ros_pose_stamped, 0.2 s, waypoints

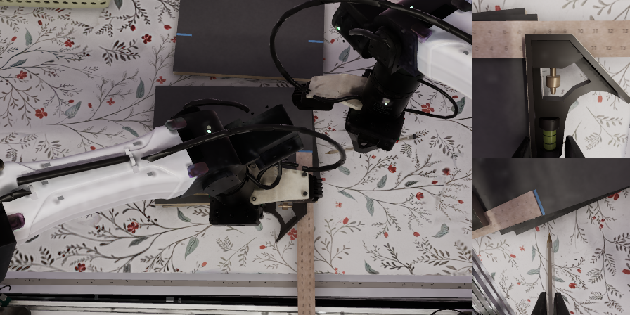R 263 -163 88, -25 13 -96, 90 -34 -28, 7. L 186 -7 50, 0 -21 -98, -100 2 0, 26. Camera -7 -1 875, 30 1 -95, 1 -100 -1
right_pose: {position: {x: 0.2633, y: -0.1633, z: 0.0881}, orientation: {x: -0.816, y: -0.560, z: 0.068, w: 0.124}}
right_gripper: {position: 0.0073}
left_pose: {position: {x: 0.1865, y: -0.0066, z: 0.0505}, orientation: {x: 0.697, y: -0.709, z: 0.073, w: 0.075}}
left_gripper: {position: 0.0258}

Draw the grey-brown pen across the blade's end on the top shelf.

right_pose: {position: {x: 0.2709, y: -0.1538, z: 0.1179}, orientation: {x: -0.812, y: -0.563, z: 0.044, w: 0.144}}
right_gripper: {position: 0.0000}
left_pose: {position: {x: 0.1832, y: -0.0069, z: 0.0588}, orientation: {x: 0.699, y: -0.708, z: 0.069, w: 0.071}}
left_gripper: {position: 0.0000}
